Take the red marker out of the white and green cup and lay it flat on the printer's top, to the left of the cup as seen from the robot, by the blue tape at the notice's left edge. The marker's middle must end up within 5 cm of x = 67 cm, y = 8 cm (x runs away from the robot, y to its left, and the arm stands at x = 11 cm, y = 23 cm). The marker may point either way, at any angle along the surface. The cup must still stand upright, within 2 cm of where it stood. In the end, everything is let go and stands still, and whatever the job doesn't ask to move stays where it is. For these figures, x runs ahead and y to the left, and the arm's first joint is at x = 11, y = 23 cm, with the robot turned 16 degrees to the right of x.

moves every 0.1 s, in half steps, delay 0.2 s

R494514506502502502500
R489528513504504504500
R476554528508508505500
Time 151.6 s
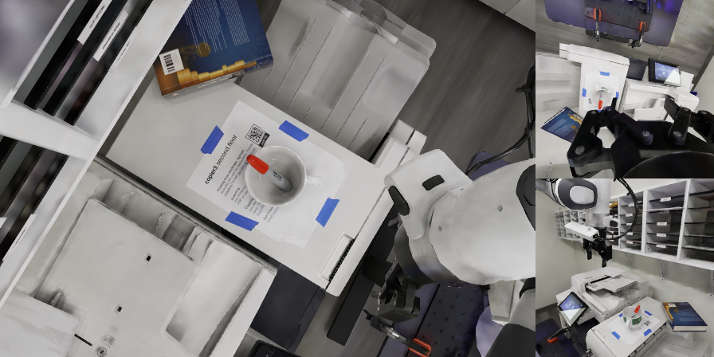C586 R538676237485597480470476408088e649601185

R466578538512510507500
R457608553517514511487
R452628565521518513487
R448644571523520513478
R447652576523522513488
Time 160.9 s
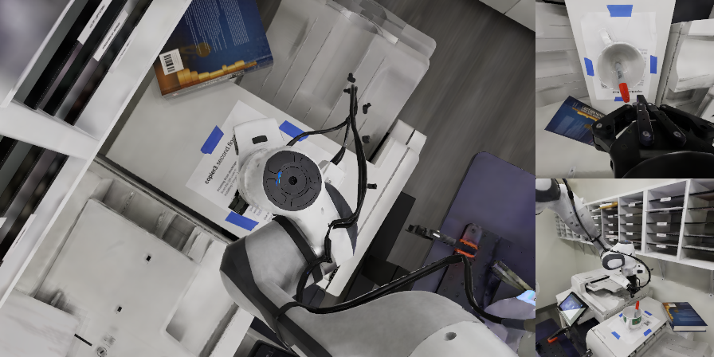C586 R491741268482598506447496415000e568606199

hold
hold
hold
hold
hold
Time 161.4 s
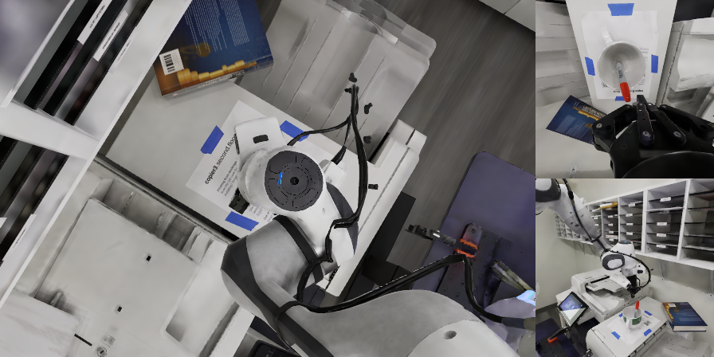C586 R491741269482598507447496416000e568606200

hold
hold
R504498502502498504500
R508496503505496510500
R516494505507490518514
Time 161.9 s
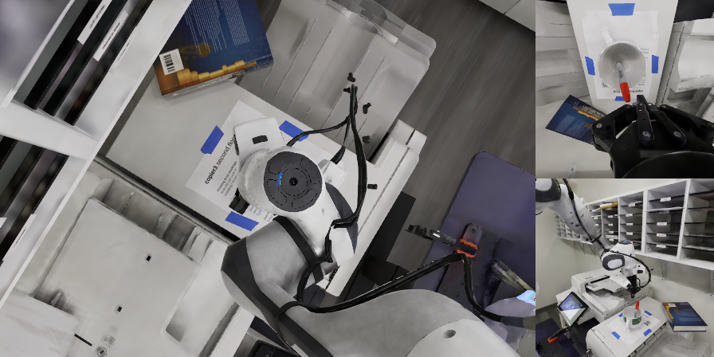C586 R491741269482598508447497415000e569606200

R526492504510484525507
R532490506510480531516
R532490504508484526507
R532488506508484524509
R526488504509486521500
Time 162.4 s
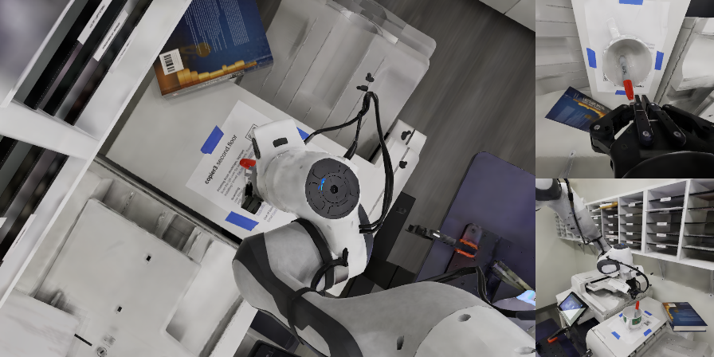C586 R494741271469594512454496411013e572604204

R524492504510484523512
R522496503509484521512
R522496507512482525509
R514494507510484523500
R512494507512480531509
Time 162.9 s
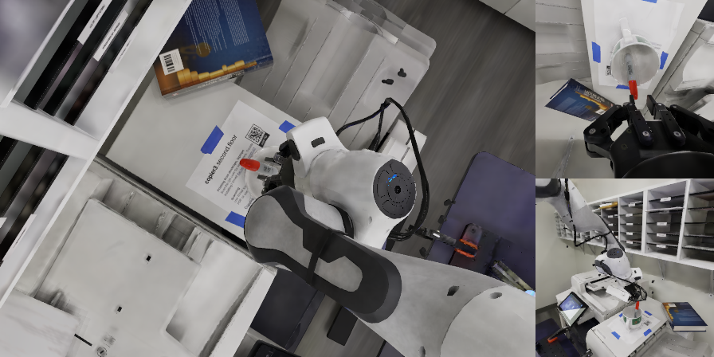C586 R500739272455588514463496407030e578602209

R515494511514476537509
R513498515515476539507
R511500521515478539500
R499498518512484531500
R489498511510488525500
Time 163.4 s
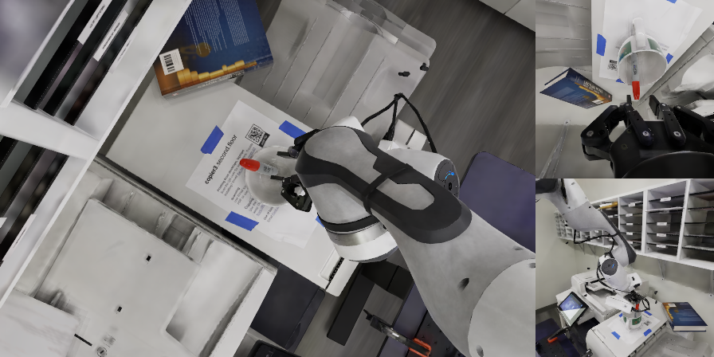C586 R505740274439578514475498403039e582601212

R482496505507494518500
R480496503505496512500
R482496505503498510500
R484496507503500508500
R487498509503500508500
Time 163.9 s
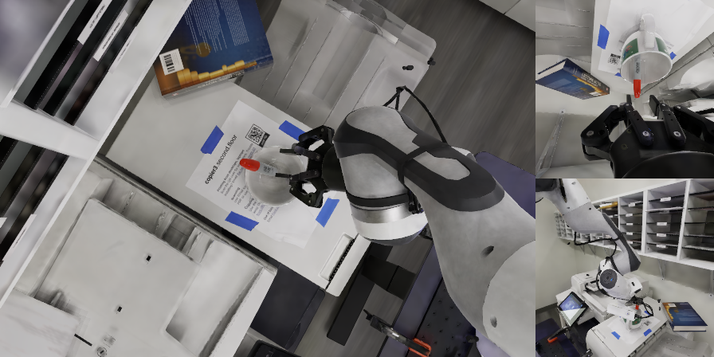C586 R506740275431572512482500402039e583601214

R487498509503500508500
R491500509502502506500
R494502506
R496506502
R496506500
